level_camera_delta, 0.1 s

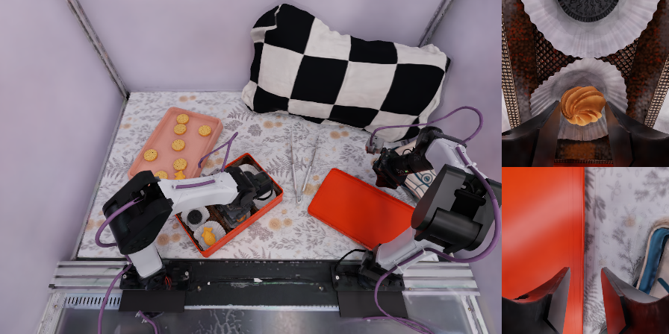R 402 783 411, -41 86 29, 55 -2 84, 34. L -60 827 315, -22 94 27, 73 -2 68, 42. Camera 857, -2 86 51, 100 2 0

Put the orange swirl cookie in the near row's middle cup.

R500500500500500500499 L494504498500500504494
